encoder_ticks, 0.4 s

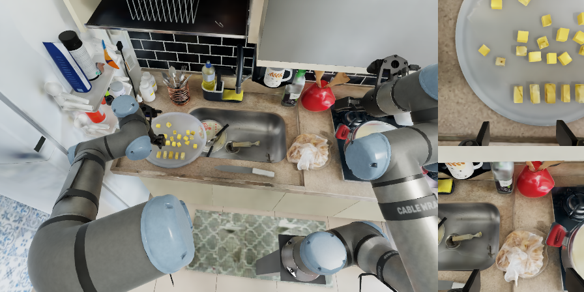R joints -72 -53 -112 -76 81 17, 377 -363 431, 50 1 -87, -1 -100 -2, 88. L joints -64 -73 -137 -54 87 25, 374 322 127, 12 0 -99, 0 -100 0, 72. Camera -99 10 970, 51 3 -86, 7 -100 1
1233,1442,778,1179,2974,2238,88,1317,1217,487,1439,3036,2337,72

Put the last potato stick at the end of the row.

1233,1442,778,1179,2974,2238,88,1317,1221,491,1432,3036,2337,88
